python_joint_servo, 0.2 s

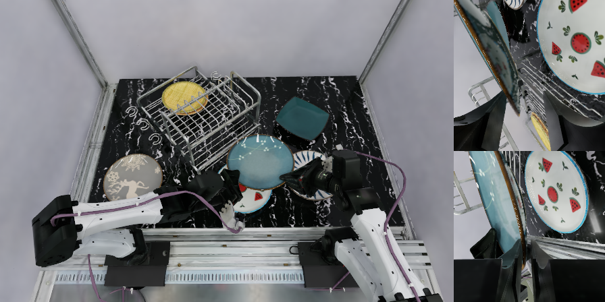R joints 8 39 30 -32 -31 65, 193 -160 180, 57 59 -57, -38 -43 -82, 6. L joints -67 69 38 -4 -6 86, 194 1 168, 43 -71 -57, -28 49 -82, 44. Camera -169 11 963, 50 1 -86, 0 -100 -1
right.servo_j([0.138, 0.682, 0.531, -0.565, -0.547, 1.137])
right.gripper.move(0.006)
left.servo_j([-1.164, 1.199, 0.656, -0.072, -0.105, 1.508])
left.gripper.move(0.044)

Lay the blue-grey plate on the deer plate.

right.servo_j([0.143, 0.683, 0.540, -0.457, -0.537, 1.135])
right.gripper.move(0.000)
left.servo_j([-1.166, 1.199, 0.658, -0.057, -0.096, 1.513])
